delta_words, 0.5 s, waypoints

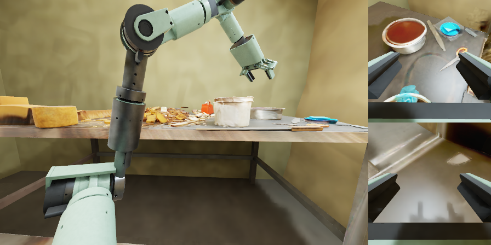R 793 750 150, 54 64 55, 69 3 -72, 75. L 347 -107 583, 70 61 37, 44 2 -90, 75. Base. Head 46 10. Camera 97, 0 15 99, 100 0 0

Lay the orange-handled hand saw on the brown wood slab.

R tipaway 0 L right 43 down 151 near 143 tipnear 5 cw 24 tipleft 15 open 1 B500500500 E500500
